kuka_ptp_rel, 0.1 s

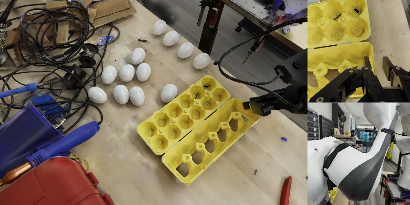R joints 40 39 0 -97 -32 116 -19, 521 297 59, 9 -54 -83, -97 15 -20, 26. Camera 909 320 603, -31 -34 -89, -74 67 0

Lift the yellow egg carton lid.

PTP_REL {A1 0.02, A2 0.15, A3 0.01, A4 0.13, A5 0.00, A6 0.02, A7 0.03}
